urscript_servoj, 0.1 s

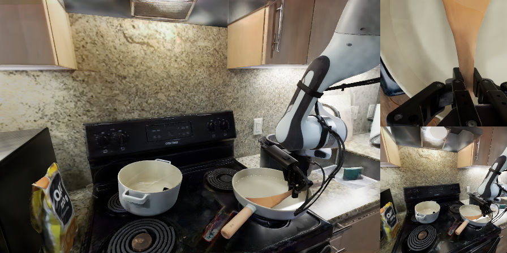R joints -26 9 1 -153 2 164 83, 377 -174 35, 0 1 -100, 95 -32 0, 17. Camera 11 438 464, 86 -44 -26, -46 -89 -3
servoj([-0.4543, 0.1598, 0.0210, -2.6779, 0.0306, 2.8677, 1.4557])
rq_move(206)

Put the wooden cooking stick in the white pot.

servoj([-0.4538, 0.0644, 0.0215, -2.6896, 0.0309, 2.7837, 1.4580])
rq_move(255)
